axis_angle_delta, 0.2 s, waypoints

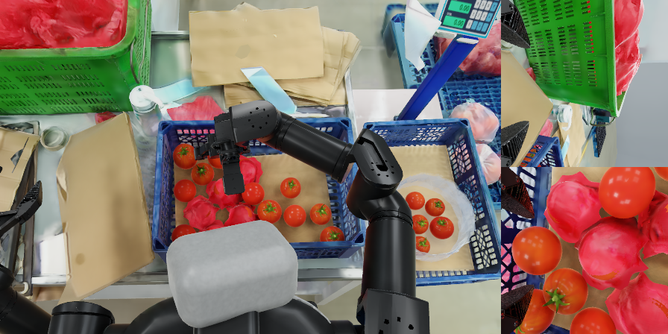R 506 41 295, 24 13 -96, -17 98 9, 87. L 377 455 509, 90 -34 -26, -35 -94 1, 92. Camera 12 -26 1397, 38 -1 -92, -2 -100 1

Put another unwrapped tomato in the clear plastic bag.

right position: 0.2 0.0 -0.7; rotation: -0.57 0.67 -0.48 0.2; gripper: 8.1
